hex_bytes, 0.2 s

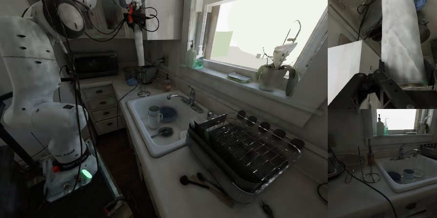R -199 -29 1066, -4 74 68, -100 2 -8, 56. Camera 501, 0 54 84, 100 0 0

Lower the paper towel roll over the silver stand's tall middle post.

7767F476F7F97F07F45CB
